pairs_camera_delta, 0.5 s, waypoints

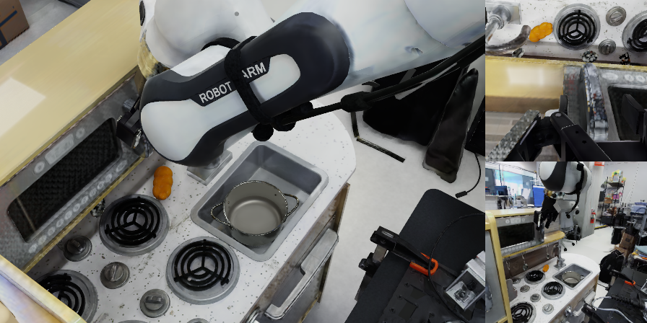R -141 -53 867, -34 38 86, -51 69 -51, 55. Camera 997, 0 -61 -79

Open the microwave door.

position x=-4 y=-3 z=-1 rotation rx=-0.9 ry=+0.2 rz=+1.0 grip=-52
